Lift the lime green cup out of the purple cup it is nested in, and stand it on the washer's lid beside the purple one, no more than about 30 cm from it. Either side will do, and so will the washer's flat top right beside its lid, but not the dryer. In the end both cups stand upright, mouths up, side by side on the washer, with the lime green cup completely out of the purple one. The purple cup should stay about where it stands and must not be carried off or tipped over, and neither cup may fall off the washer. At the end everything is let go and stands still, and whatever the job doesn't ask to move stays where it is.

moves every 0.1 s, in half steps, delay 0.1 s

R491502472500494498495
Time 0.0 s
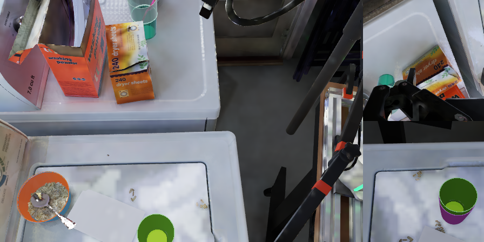C562 R516630389469595490459477412084e637549333

R483506442503486494495
R481504442503486494500
R480506428503486492496
R481508424501486492500
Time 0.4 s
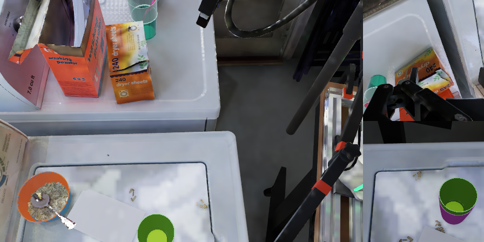C562 R513630382471595489463478410078e637549333

R480510413501486492500
R486508437501492492500
R485510435501492492495
R483512430501492492495
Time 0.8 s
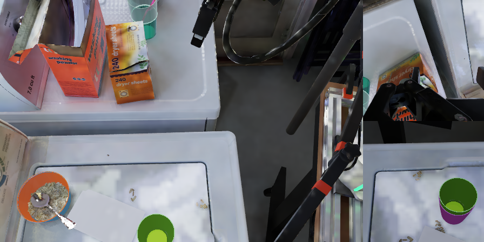C562 R510632371474596488470480407074e636548332

R480514417501488492500
R484510436501492494500
R483512432501492492495
R482514430501492492495
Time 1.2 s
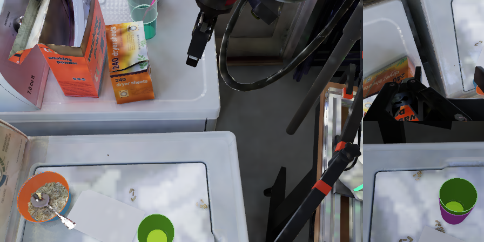C562 R507634360478597487475482405069e634548332

R476516417501488492500
R481512436501492494500
R477512433501492494496
R473512432501492494500
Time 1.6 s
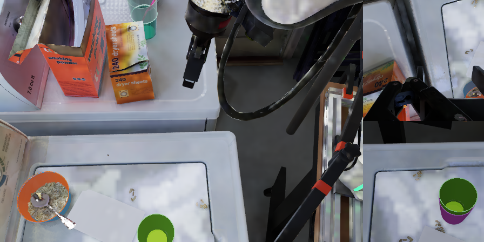C562 R505637349482597487481483403064e631548332

R467514421501490494500
R470508438501492496500
R467512433501492496495
R463514431501492496495
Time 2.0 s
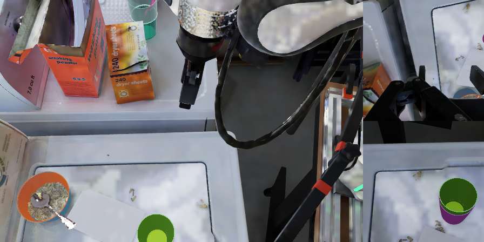C562 R503639339486598487487485402060e628547332

R459518418501490496500
R464512437500494498500
R463516433501492496495
R463520431501492496495
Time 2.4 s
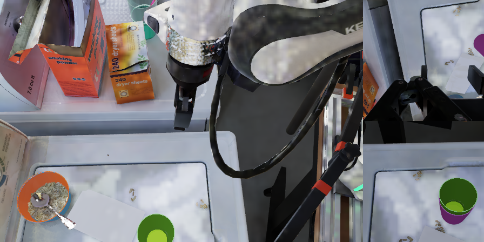C562 R500643329489599487492486401055e623547332

R459524420501490496500
R464518437500494498500
R462520435501492496496
R463524431501492496500
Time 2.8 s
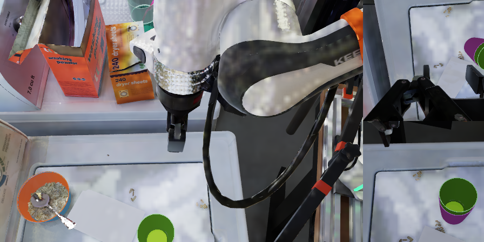C562 R497646319492599488498487401050e617547331

R459528420501490496500
R466522437501492496500
R464528437501492496495
R464530439503492496495
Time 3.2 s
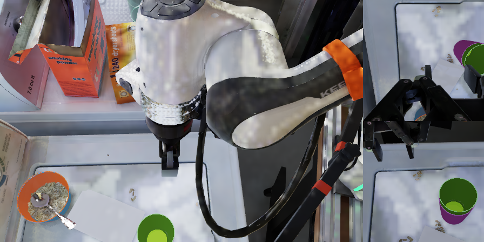C562 R494651309496599487504487401045e610547330

R462532437503492496500
R465528443502492498500
R468528452504492499495
R470524464504494499495
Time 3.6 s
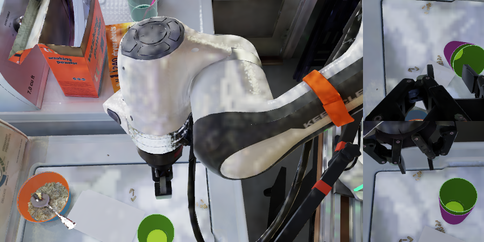C562 R491656300499599487509487401040e603548329

R472520471504496499500
R476516476502496498500
R477514478
R479510480502498500500
